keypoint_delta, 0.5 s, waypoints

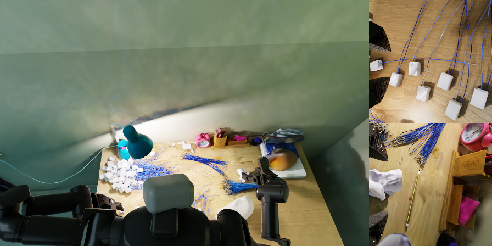R 429 1281 514, -19 78 59, 94 -1 33, 80. L -296 1271 257, 32 95 -1, -29 10 95, 41. Camera 1388, 2 83 56, 100 -3 0

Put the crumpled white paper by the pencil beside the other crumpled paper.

R504474488499492509491494506 L500500500499501504501500496
